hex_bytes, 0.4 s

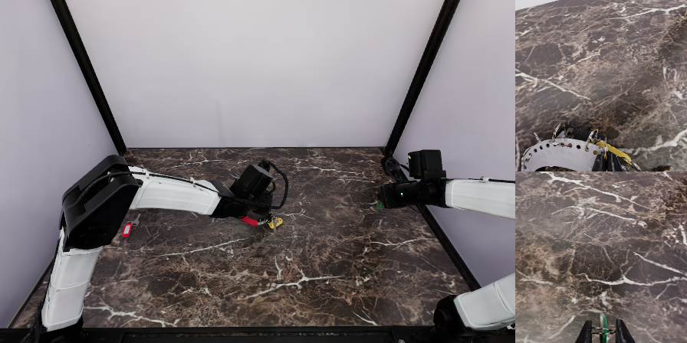R 384 566 546, -9 74 66, 98 -3 17, 20. L 11 583 554, 29 63 72, 93 0 -37, 2. Camera 656, 0 65 76, 100 0 0

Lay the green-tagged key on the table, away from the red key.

5EF7EB8C07B47798ECCE48537668FE96B7A46E9FFF
